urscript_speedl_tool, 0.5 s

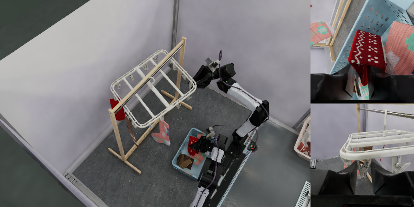R 197 1078 859, -87 -21 -44, -45 0 89, 29. L 234 1496 692, -72 40 57, 61 75 24, 24. Camera 1563, 0 83 56, 100 0 0

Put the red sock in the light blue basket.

speedl(in_tool([0.000, 0.006, -0.002, 0.00, 0.00, 0.01]), a=5) # right
rq_move(175) # right
speedl(in_tool([0.025, -0.041, -0.094, 0.02, 0.02, -0.09]), a=5) # left
rq_move(141) # left
